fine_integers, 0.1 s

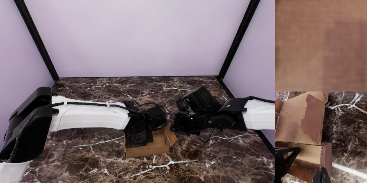R 252 -135 90, 35 48 -80, 9 -87 -48, 5. L 239 -3 16, 29 -5 -96, 13 -99 9, 0. Camera -87 1 580, 76 0 -65, 0 -100 -1
25188,-13543,9022,-25834,-4,-5023,494,23935,-257,1617,30289,2252,4356,0

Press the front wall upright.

24497,-13996,8183,-26175,71,-4582,1245,23658,-272,1223,30314,2258,4065,0
